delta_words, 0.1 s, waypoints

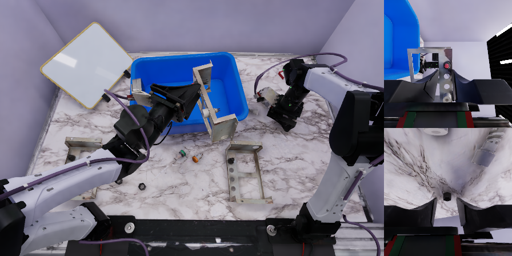R 370 691 391, 0 100 -1, 48 1 88, 56. L 8 445 343, 52 -6 85, -7 -100 -3, 37. Camera 715, 1 89 47, 100 -1 0

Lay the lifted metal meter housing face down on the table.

R left 6 up 37 near 2 tipaway 0 close 1 L right 1 tipaway 0 close 37
